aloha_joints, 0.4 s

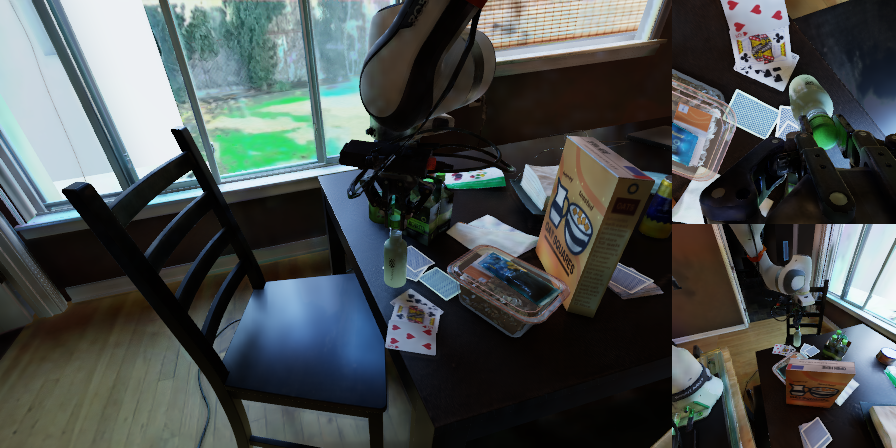R joints 5 16 4 -129 -3 145 66, 533 83 173, 0 -1 -100, 81 59 -1, 26. Camera 95 396 514, 78 -33 -53, -44 -89 -8
[0.080, 0.272, 0.073, -2.260, -0.058, 2.535, 1.154, 0.29]

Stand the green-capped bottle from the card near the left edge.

[0.083, 0.337, 0.070, -2.222, -0.065, 2.563, 1.163, 0.00]
